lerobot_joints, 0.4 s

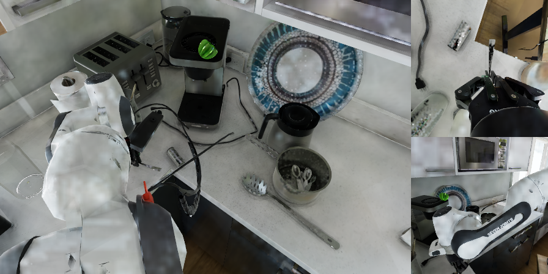R joints 27 20 -1 -100 -4 116 -55, 567 263 65, -5 -10 -99, -99 14 4, 13. Camera 119 -63 823, 62 12 -78, 18 -98 0
{"j1.pos": 26.9, "j2.pos": 20.5, "j3.pos": -0.8, "j4.pos": -100.2, "j5.pos": -4.1, "j6.pos": 116.3, "j7.pos": -54.6, "grip.pos": 15}

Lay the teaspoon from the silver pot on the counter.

{"j1.pos": 29.7, "j2.pos": 23.4, "j3.pos": -0.5, "j4.pos": -100.4, "j5.pos": -7.4, "j6.pos": 119.6, "j7.pos": -50.7, "grip.pos": 0}
